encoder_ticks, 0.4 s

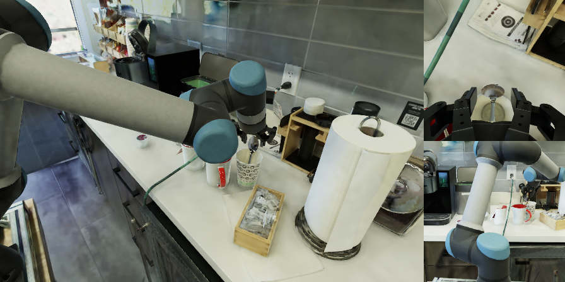R joints -214 -62 85 -130 -64 -58, 731 -205 155, 46 22 -86, 45 -89 2, 46. Camera 225 -577 555, 55 63 -55, 75 -66 1
-390,1342,3016,574,1320,1392,46

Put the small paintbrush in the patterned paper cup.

-398,1322,3016,597,1323,1383,46
